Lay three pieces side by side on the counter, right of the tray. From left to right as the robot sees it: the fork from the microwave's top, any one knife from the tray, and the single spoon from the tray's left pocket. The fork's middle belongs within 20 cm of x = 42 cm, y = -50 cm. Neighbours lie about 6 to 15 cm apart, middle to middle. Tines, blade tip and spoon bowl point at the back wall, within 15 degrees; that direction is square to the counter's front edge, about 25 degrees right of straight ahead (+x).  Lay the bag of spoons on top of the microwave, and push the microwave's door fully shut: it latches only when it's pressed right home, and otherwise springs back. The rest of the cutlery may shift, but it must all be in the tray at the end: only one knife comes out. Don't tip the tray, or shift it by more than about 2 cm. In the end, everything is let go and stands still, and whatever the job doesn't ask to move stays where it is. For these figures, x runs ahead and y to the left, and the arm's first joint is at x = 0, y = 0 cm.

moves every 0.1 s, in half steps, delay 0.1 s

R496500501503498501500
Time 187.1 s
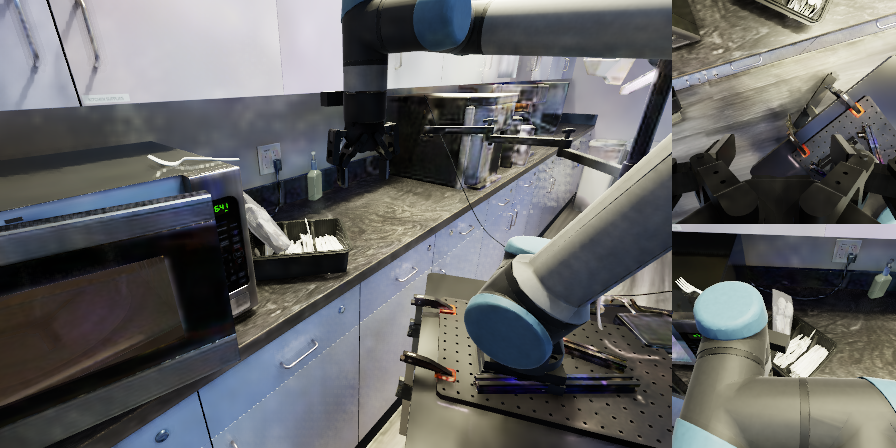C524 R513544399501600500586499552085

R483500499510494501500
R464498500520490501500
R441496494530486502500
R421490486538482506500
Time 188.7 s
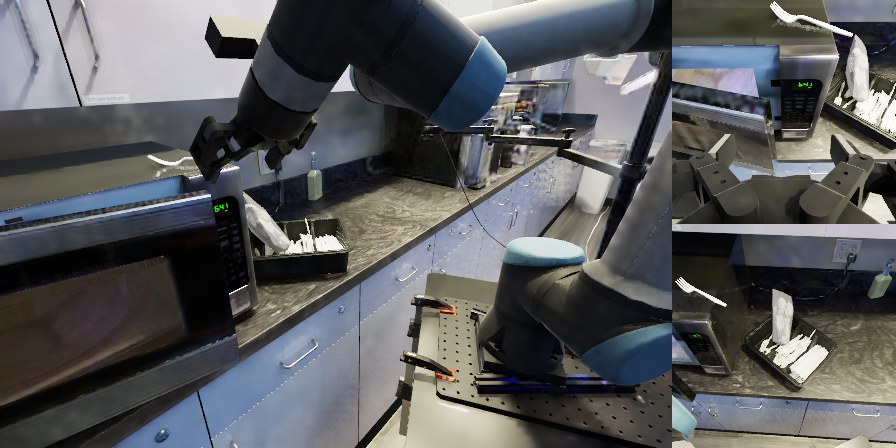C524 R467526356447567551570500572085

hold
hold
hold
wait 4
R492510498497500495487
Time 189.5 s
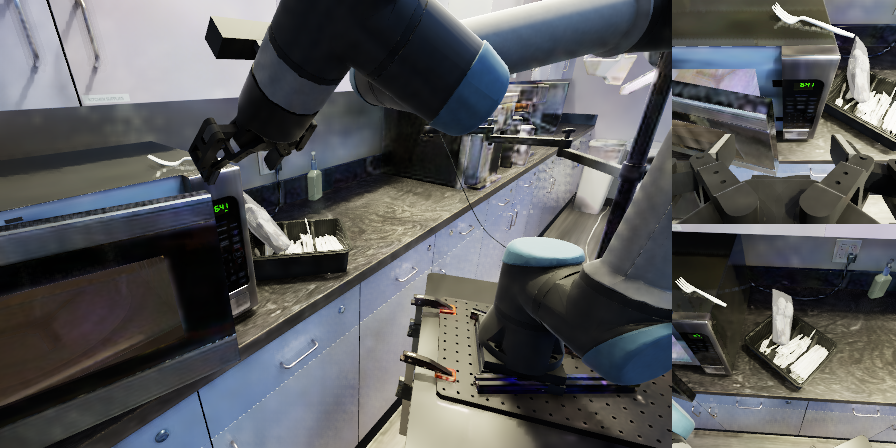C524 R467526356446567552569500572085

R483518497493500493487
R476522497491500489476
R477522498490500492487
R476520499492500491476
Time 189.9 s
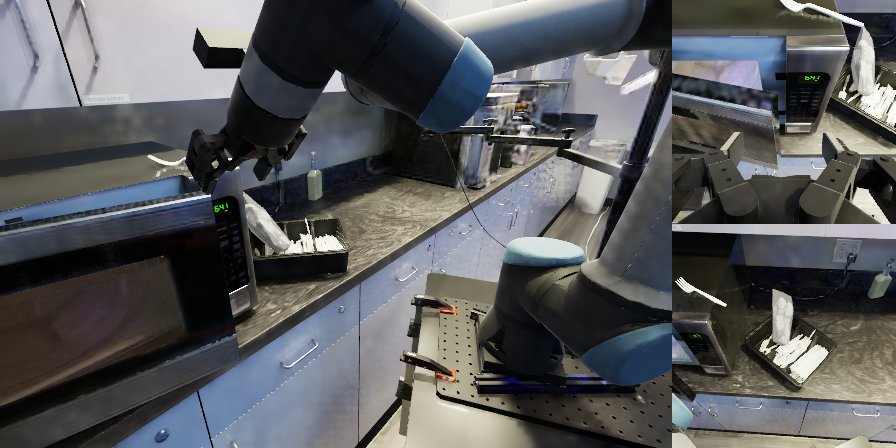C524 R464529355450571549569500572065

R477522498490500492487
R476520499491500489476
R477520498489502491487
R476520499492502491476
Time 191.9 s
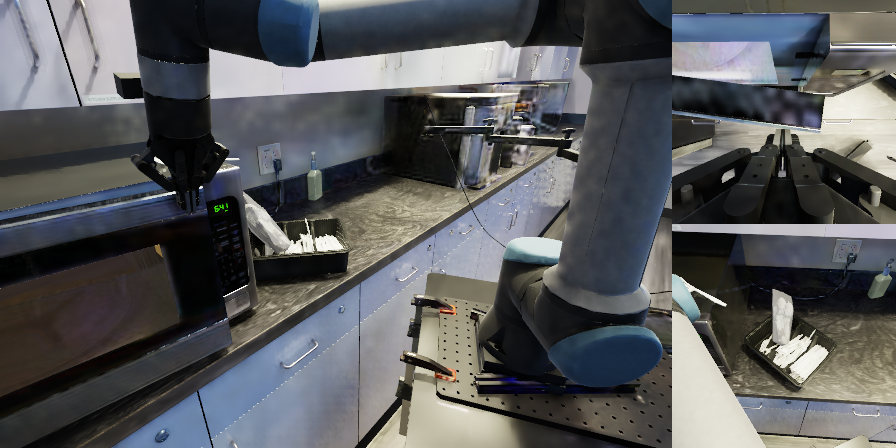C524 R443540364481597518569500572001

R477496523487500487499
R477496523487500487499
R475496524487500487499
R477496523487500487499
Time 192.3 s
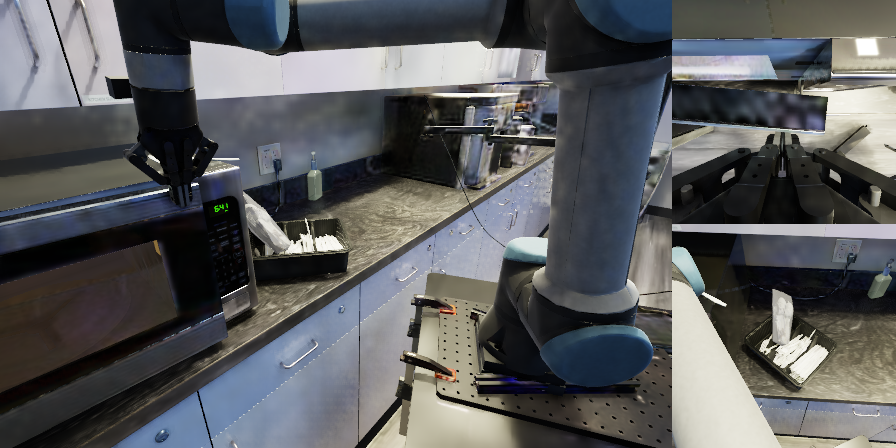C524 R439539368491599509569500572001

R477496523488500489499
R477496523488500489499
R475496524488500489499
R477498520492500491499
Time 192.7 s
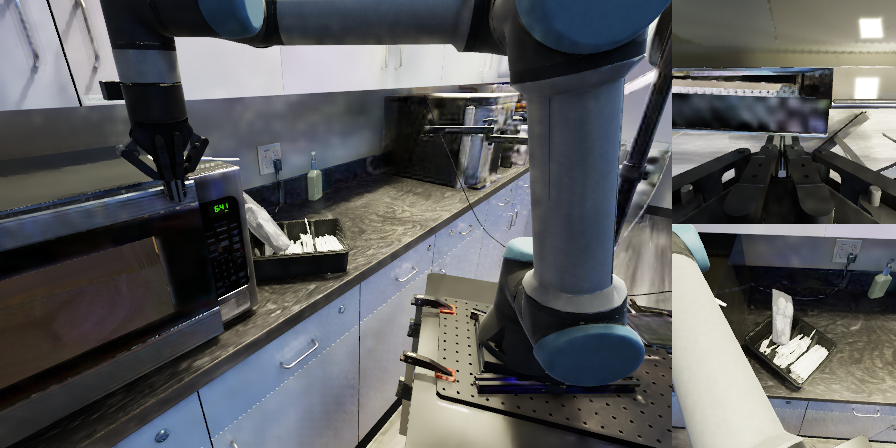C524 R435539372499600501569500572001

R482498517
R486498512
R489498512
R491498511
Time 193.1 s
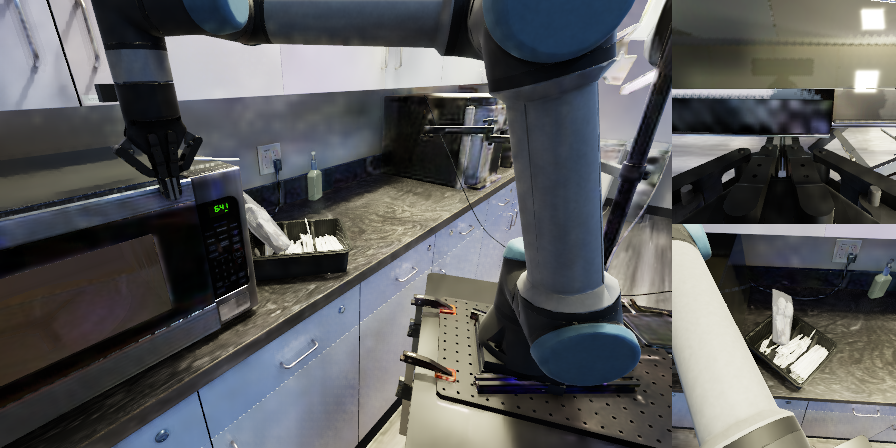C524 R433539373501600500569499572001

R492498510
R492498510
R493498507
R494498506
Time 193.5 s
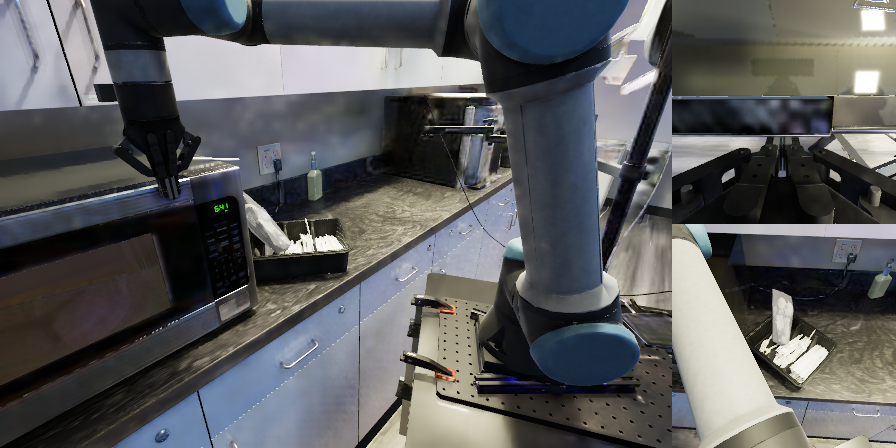C524 R432539374501600500569500572001

R496498505
R496498505
R496498505
R503490501
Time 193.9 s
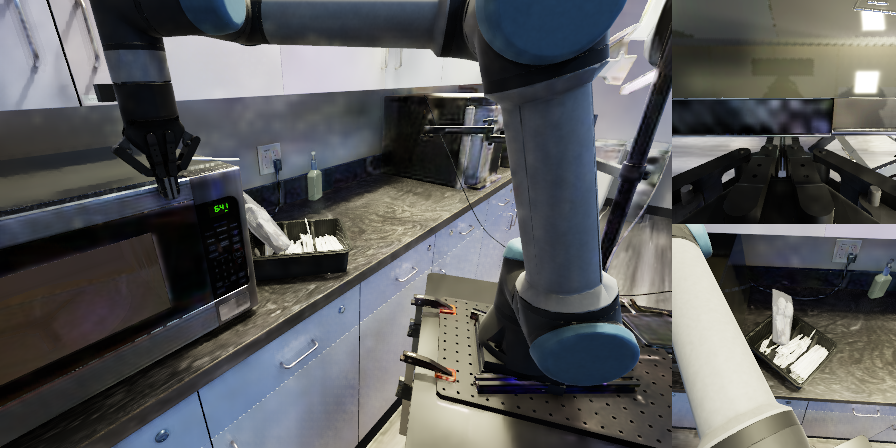C524 R432539374501600500569500572001

R508484494
R511476491
R511472491
R507466493
R505464497
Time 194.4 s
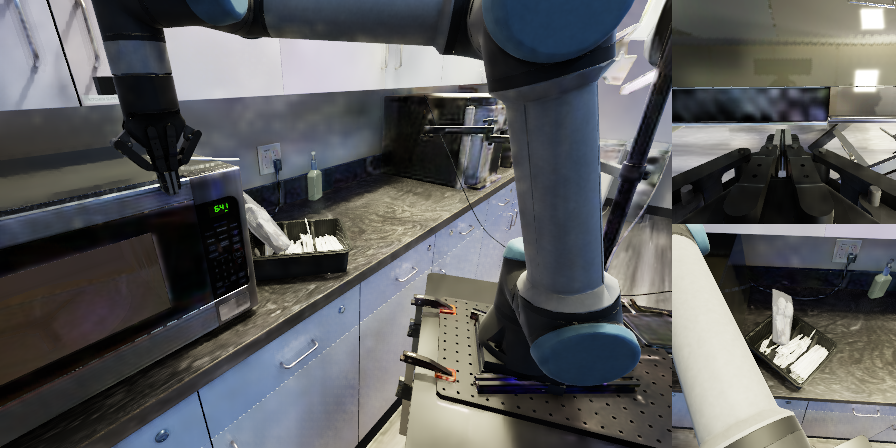C524 R434536373501600500569499572001

R502462499
R502464503501498502499
R499470513501492502531
R498476523500488500531
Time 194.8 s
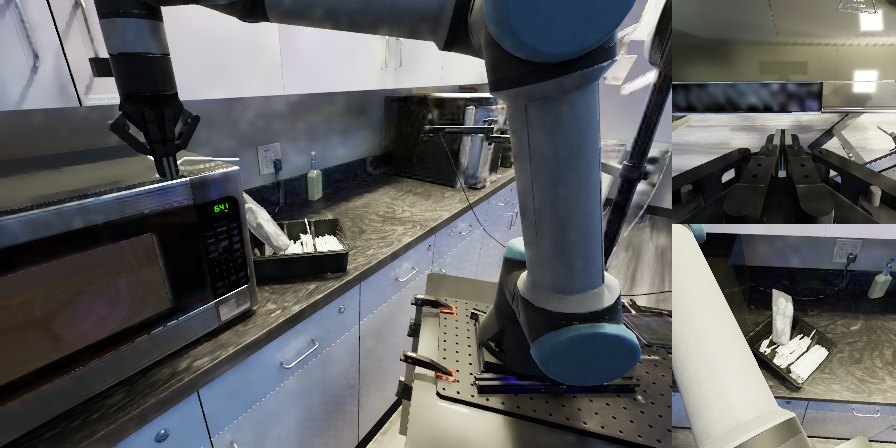C524 R434530373501600500569500573002

R499484517500492500530
R500492507500498500518
R500498500500500500506
hold
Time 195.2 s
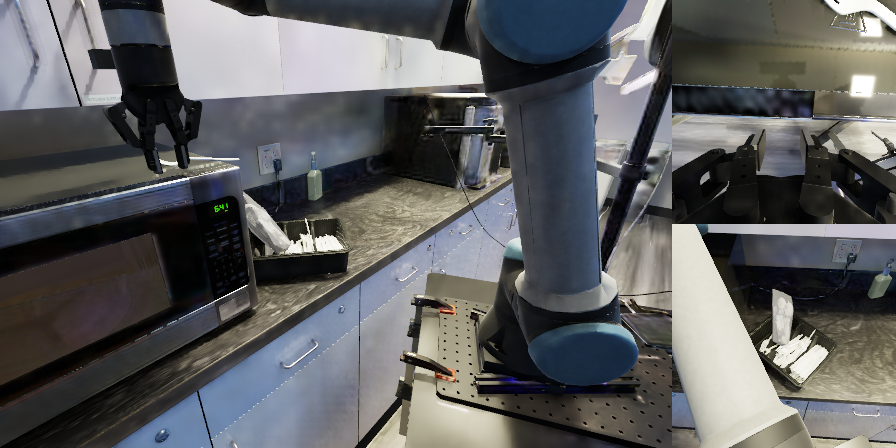C524 R434528376501600500565499576033

hold
hold
hold
R499498503498498501500
R498498508498492501500
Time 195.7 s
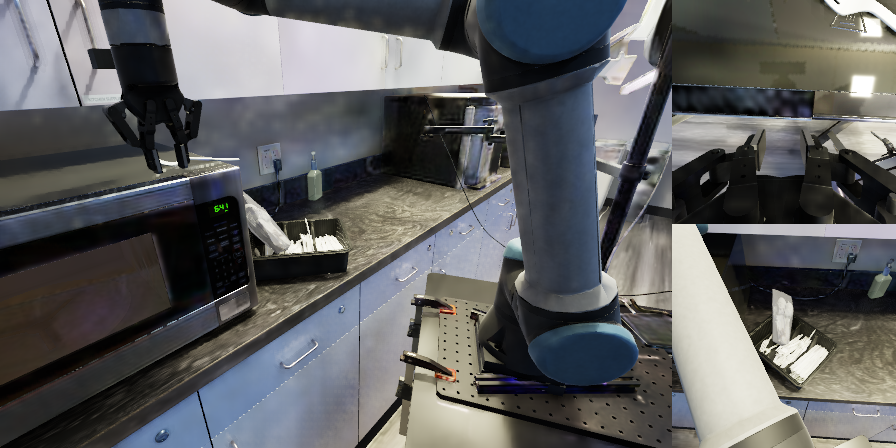C524 R434528376501600500565499576033

R497496517500484500500
R494496528501476502500
R493496536500468500500
R491496544500462500500
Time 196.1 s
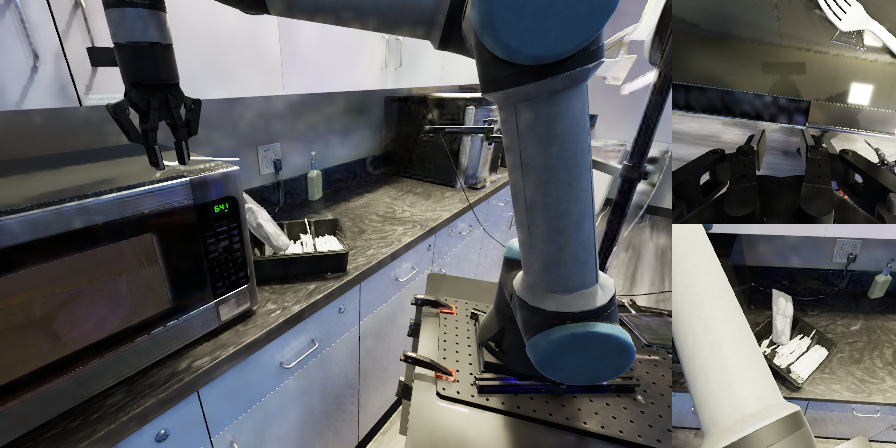C524 R433527379500600500556500583033

R492496549500458500500
R491496554500454500500
R491496559500450500500
R491496559500448500500
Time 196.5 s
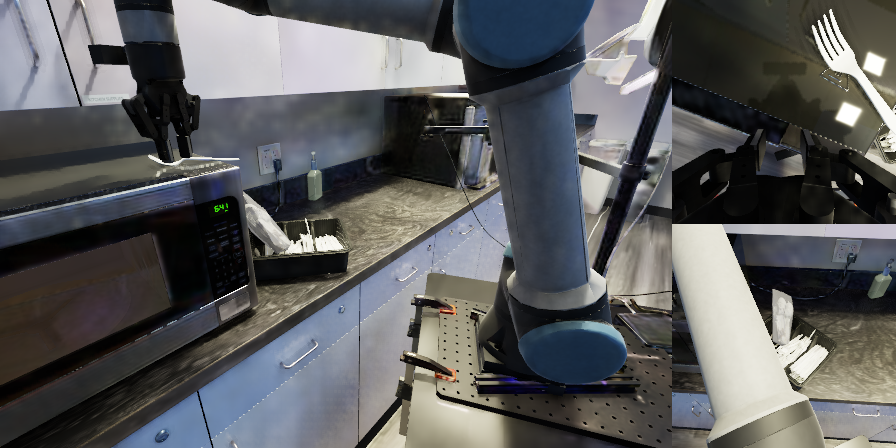C524 R432526388500600500532500595033

R495498561500448500500
R495498561500450500500
R496498558500452500500
R495498554500454500500
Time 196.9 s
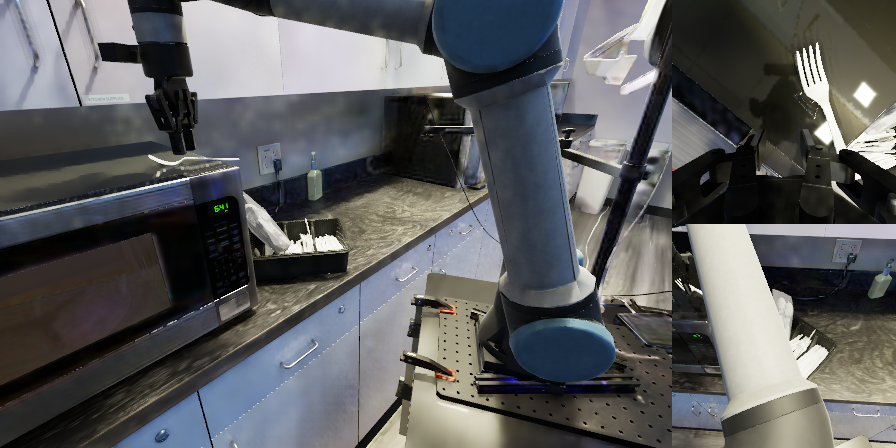C524 R430525399500600500499500600033

R497498550499458498500
R498498544499464498500
R500500536499470498500
R501502526500478500500
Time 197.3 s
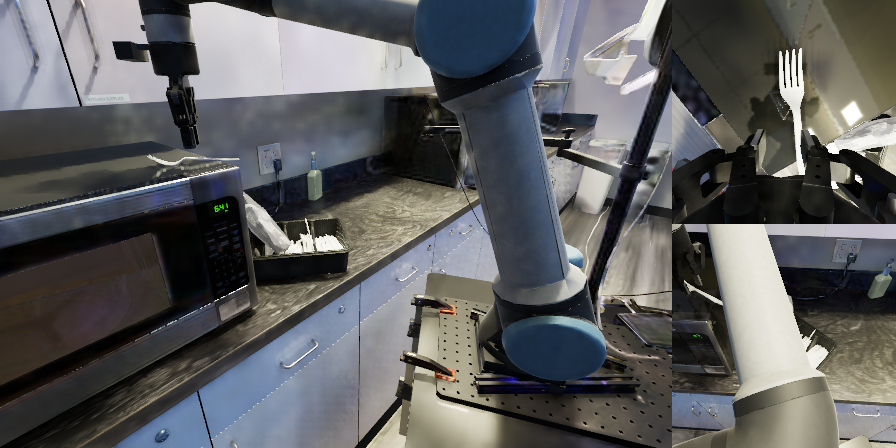C524 R430524408500600500474500596033

R499502517500486500500
R498502508500494500500
hold
hold
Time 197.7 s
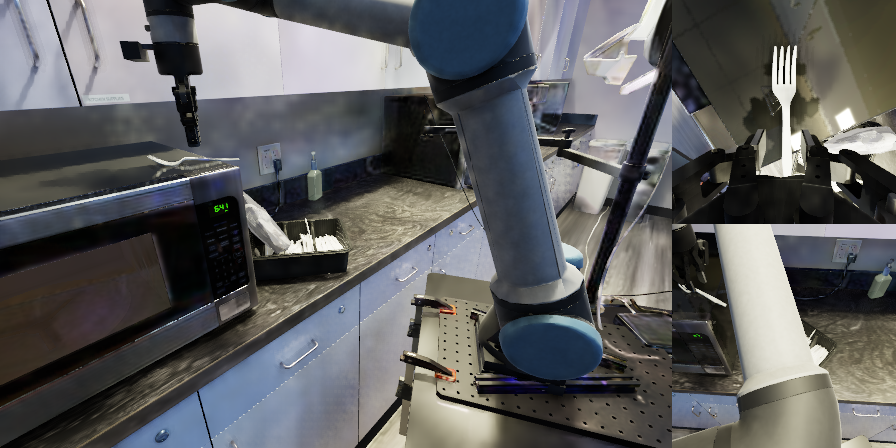C524 R430524411500600500466500594033

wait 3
R502510499
R502520499500498500500
R502526499
R502522499
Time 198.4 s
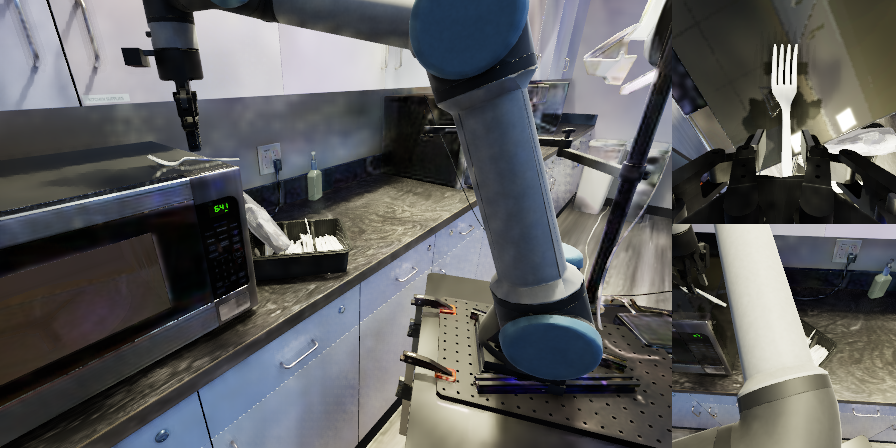C524 R430527411500600500465500594033

R502520499
R502520499
R502512499
R502506499
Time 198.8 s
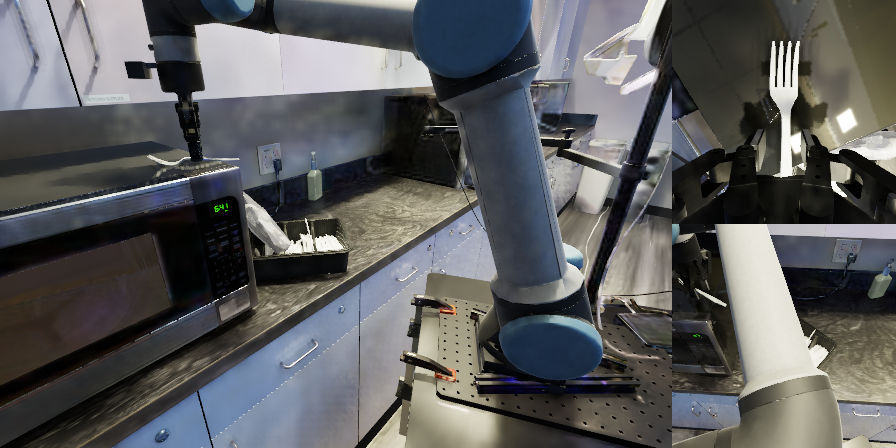C524 R430531411500600500465501594033

R502502499
hold
R503498498
R503496498501498502467
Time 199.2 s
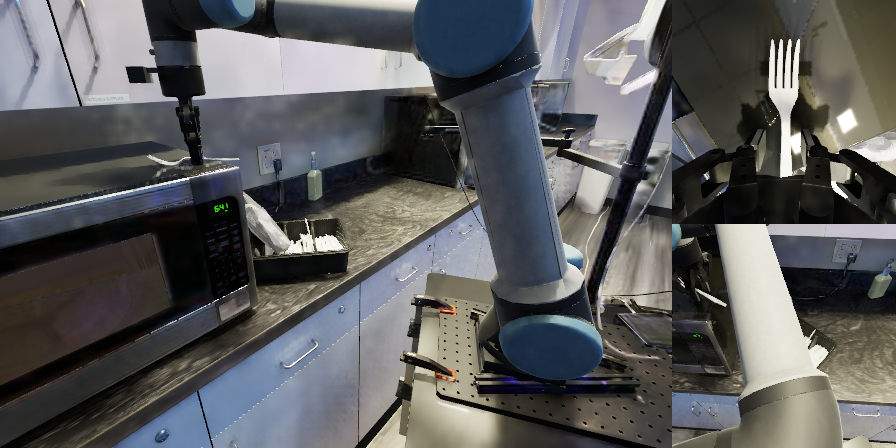C524 R430533411500600500465501594033

R503496498501498502467
R502496499500498500469
R503496498500500500484
R503496498500500500491
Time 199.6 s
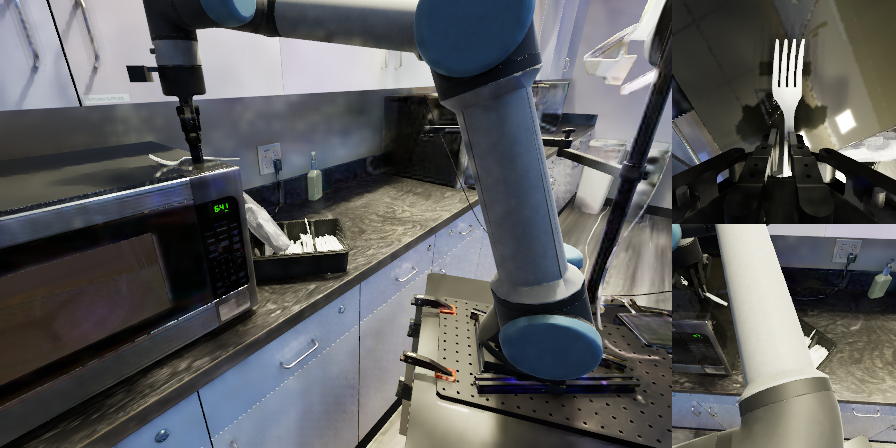C524 R430532411500600500464500593009

R502498499500500500491
R502498499500500500491
hold
hold
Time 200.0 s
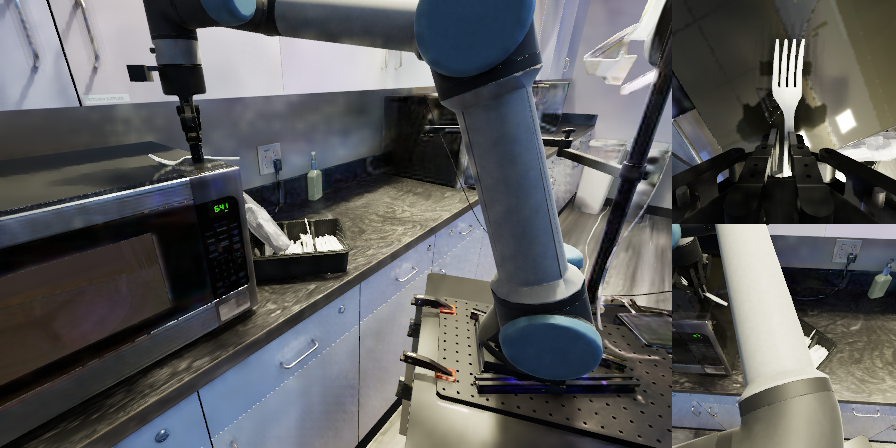C524 R430532411500600500464500593009

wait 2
R500486500
R500476500
R499470498
R499472498
R498474501
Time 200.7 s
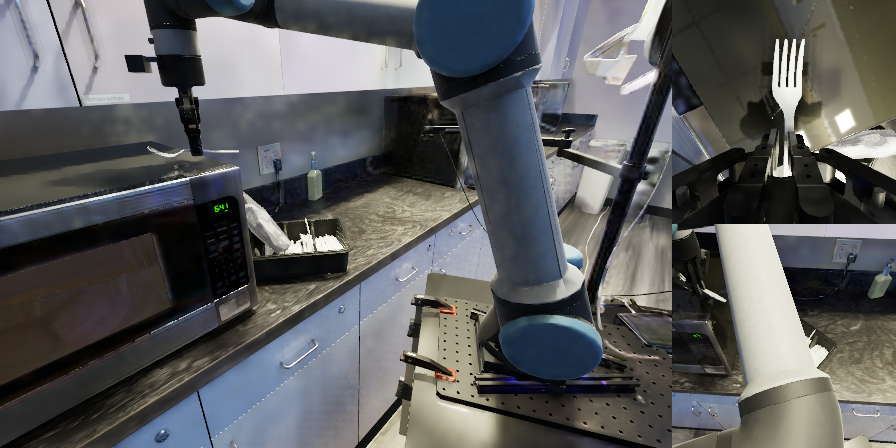C524 R430527411500600500464500593009

R498474501
R498486501
R499496498
R499504498
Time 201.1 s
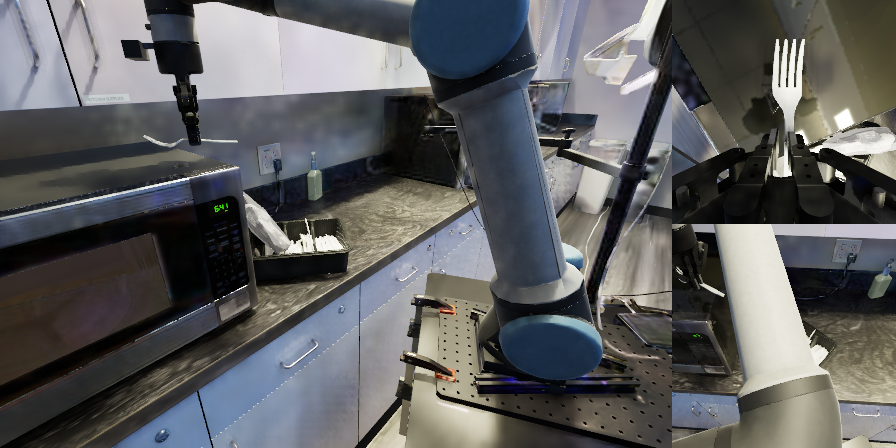C524 R430523411500600500464500593009

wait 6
R508504516500504500491
R530510559500516500491
R568518616500534500491
R610526665500550500491
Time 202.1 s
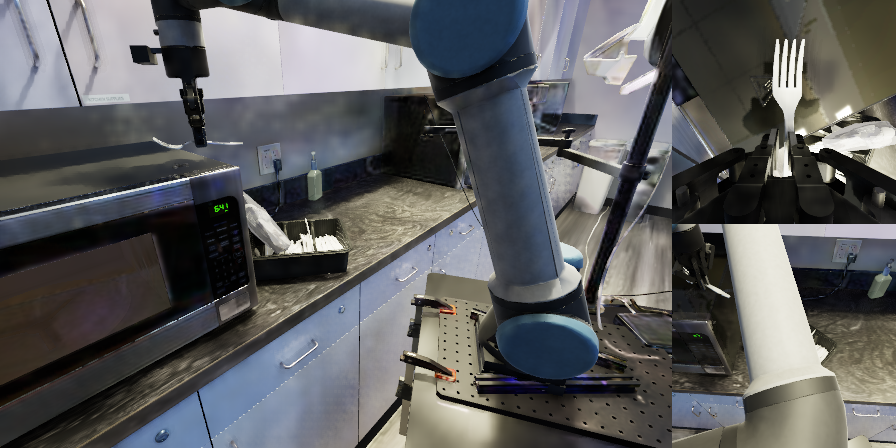C524 R434526417501600500470500595009

R651536693501564502491
R687544700501572502491
R715552688501578502491
R731558663501580502491
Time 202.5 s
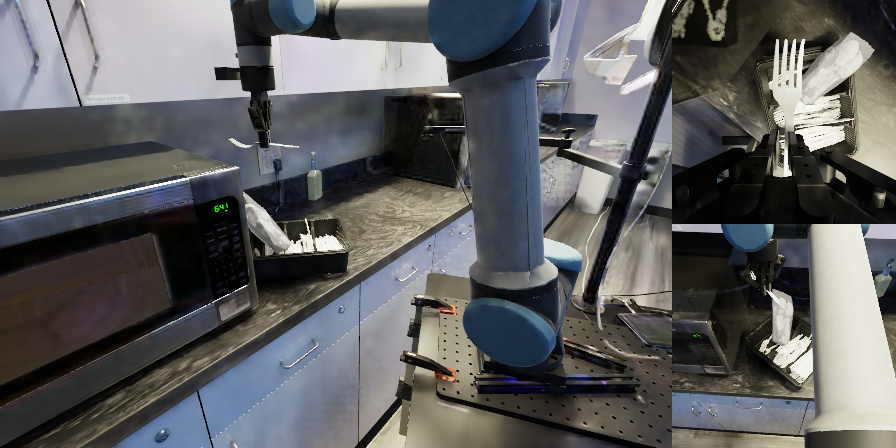C524 R462533451501600500510500599009

R733562628501578502491
R718560592501570502491
R690554561500560500491
R646542535502546499491
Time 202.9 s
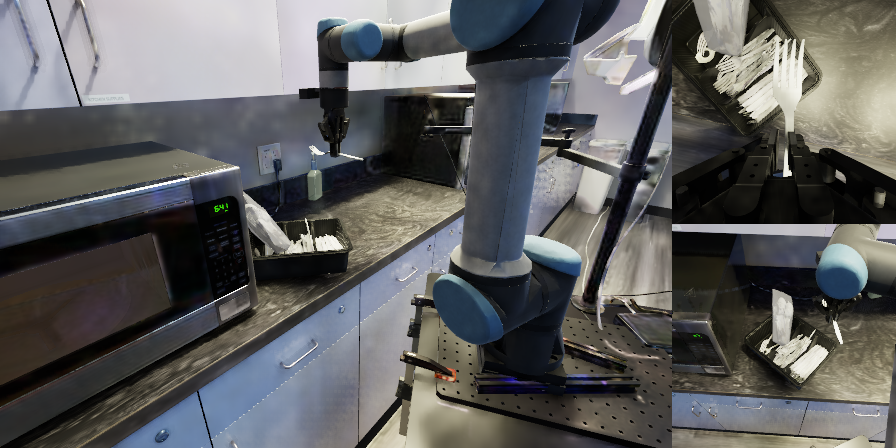C524 R503545474500600499554501584009

R592526518503530501491
R540508507503514501491
R511500502
hold
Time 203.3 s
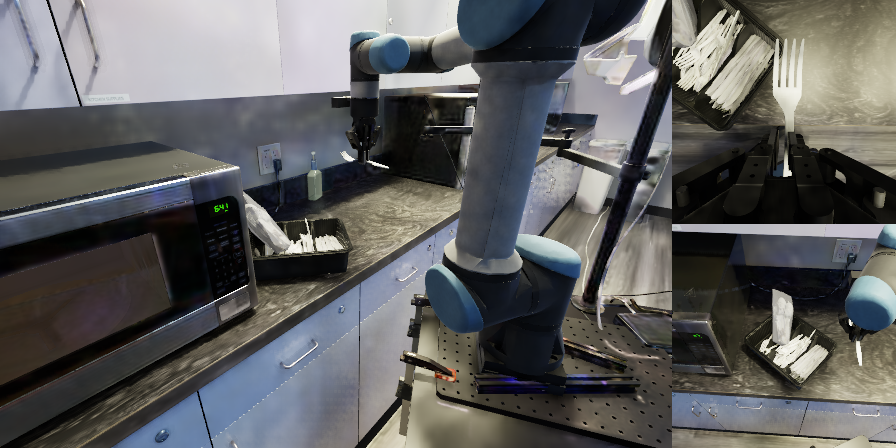C524 R518550477500600500568500573009

hold
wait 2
R500510507
R498548523
R497600543
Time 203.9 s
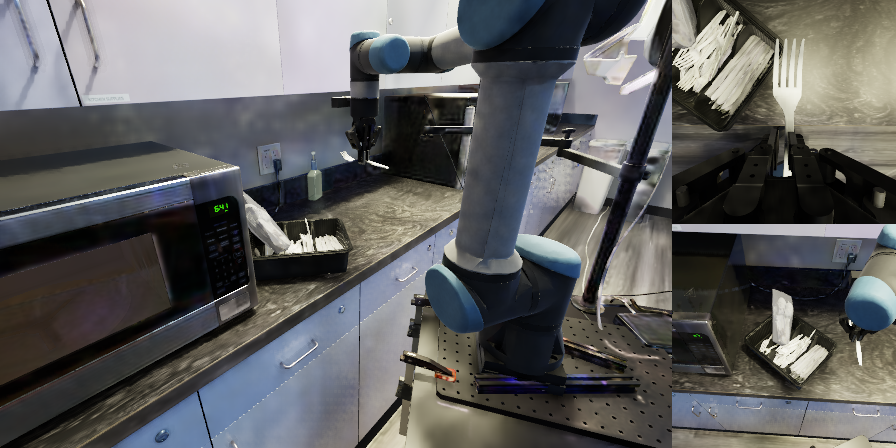C524 R518552478500600500569500573009

R498648554
R503676555
R508690545
R514688529
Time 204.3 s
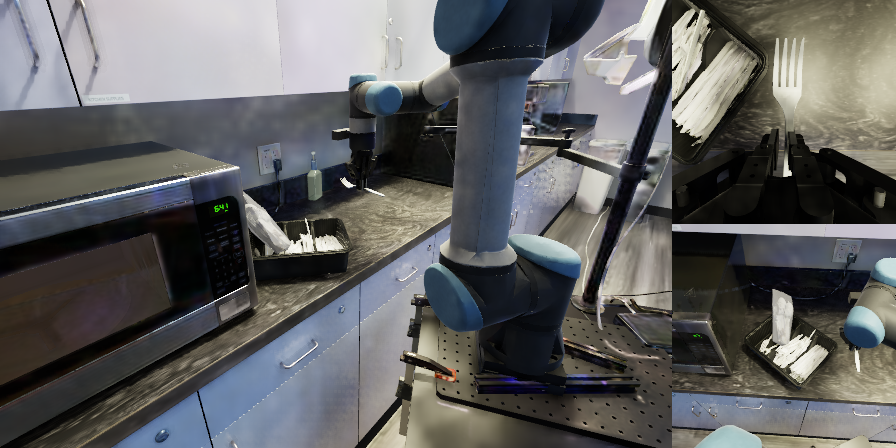C524 R518578487500600501569500573009

R516668513
R517634503
R512586499
R506540498
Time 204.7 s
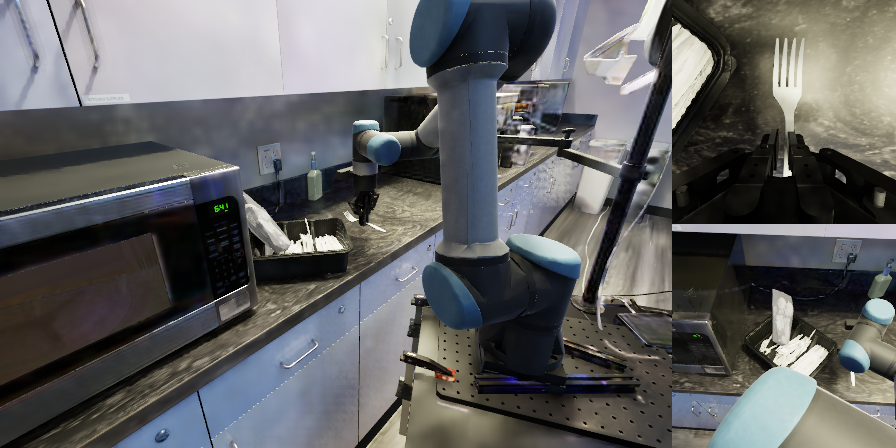C524 R520606490500600501569500573009

R502512499
hold
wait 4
R502510499
R502518499
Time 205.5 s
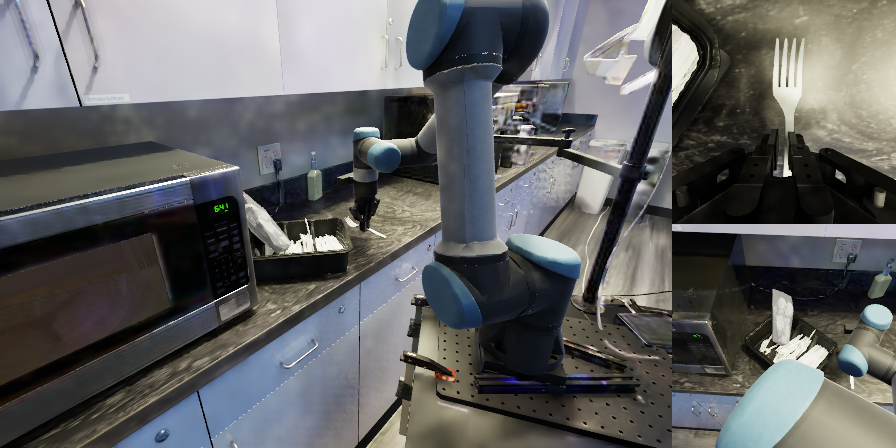C524 R521609490500600500569500573009

R500526500
R500526500
R500526500
R500524500
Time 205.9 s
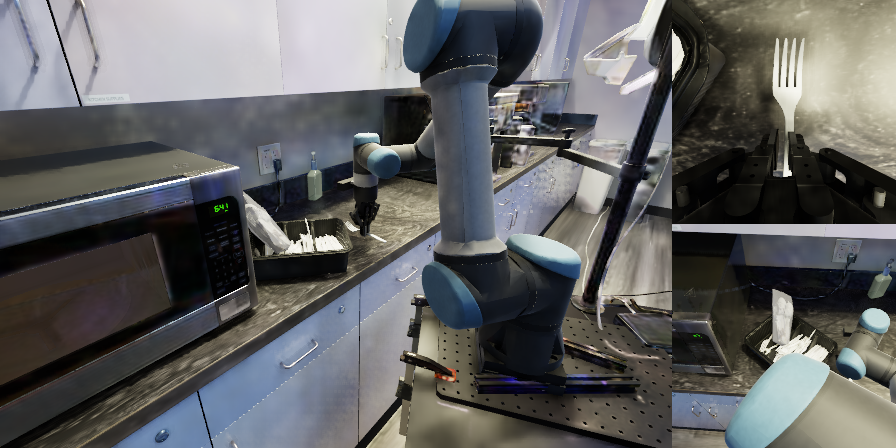C524 R521613490500600500569500573009

R500518500
R500514500
R500508500
R500504500
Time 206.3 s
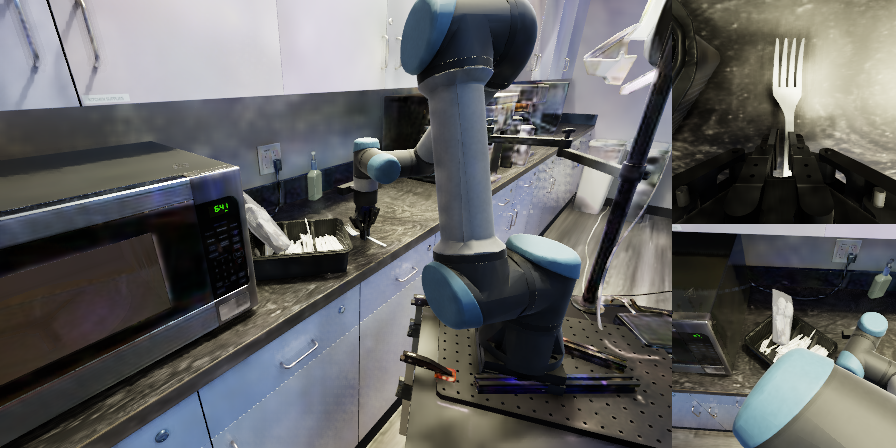C524 R521617490500600500569500573009

R500500500500500500518
R500500500500500500518
R500500500500500500518
R498500501500500500508
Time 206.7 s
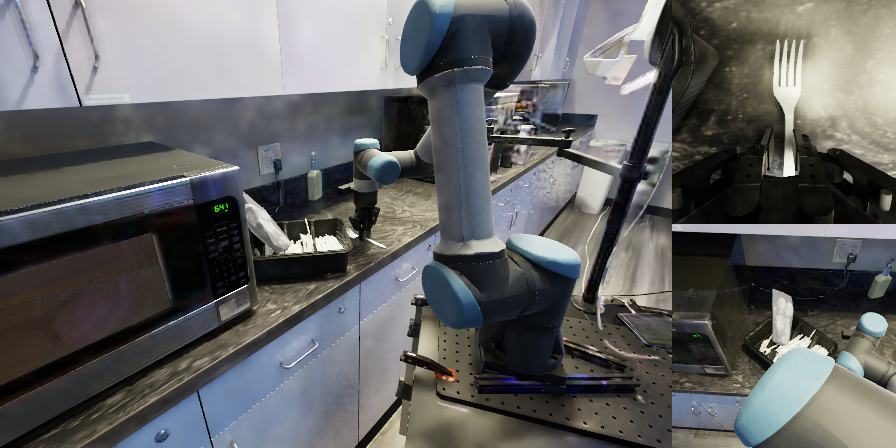C524 R521617490500600500569500573023

hold
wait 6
R500488500
R500476500
R500474500
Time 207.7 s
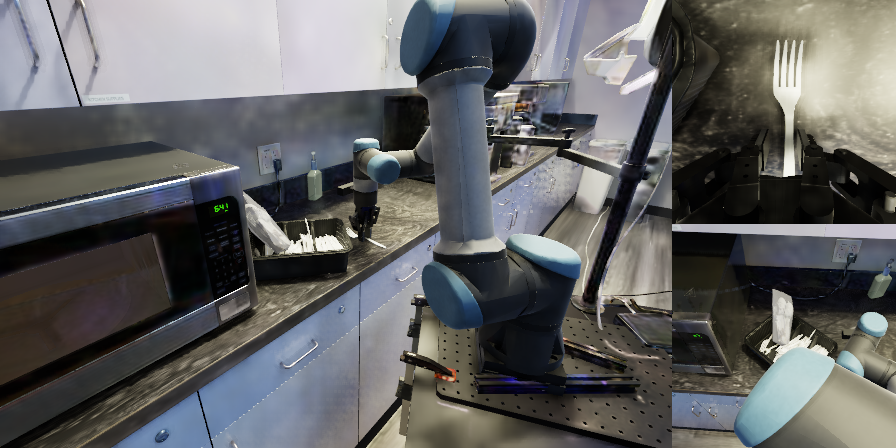C524 R521616490500600500569500573026

R501474502
R499470503
R499472503
R499470503
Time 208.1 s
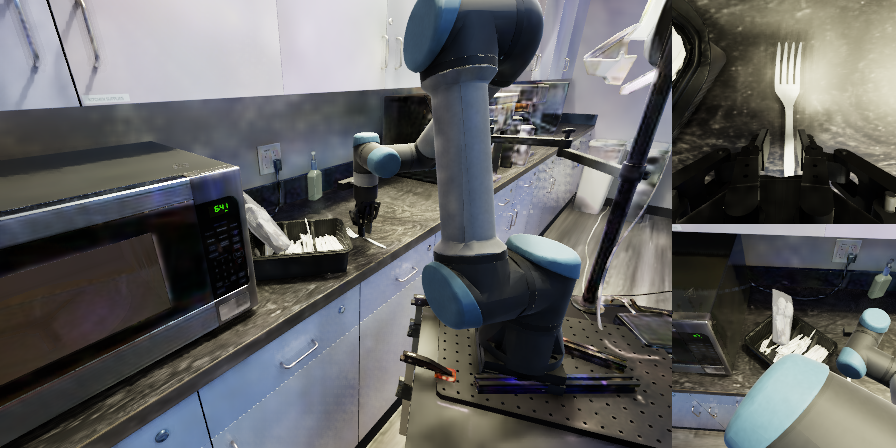C524 R521612489500600499569500573026

R501468502
R499470503
R501470502
R501468502
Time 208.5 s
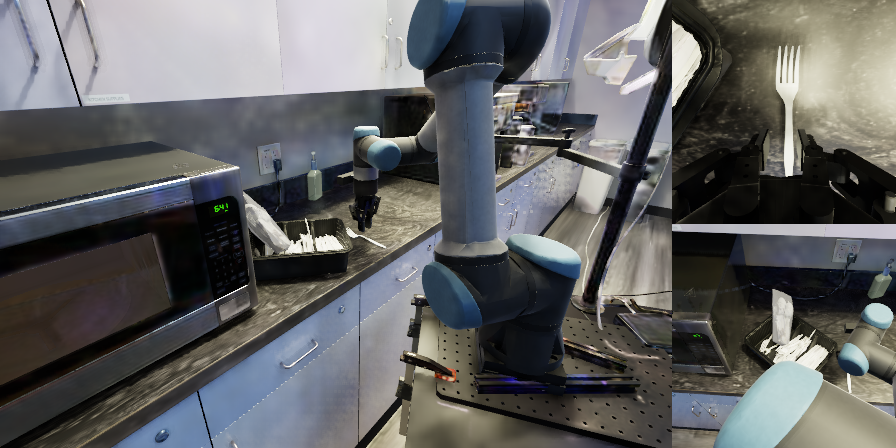C524 R521608489500600499569500573026

R501470502
R499470503501500502526
R499468503501500502526
R499470503501500502524
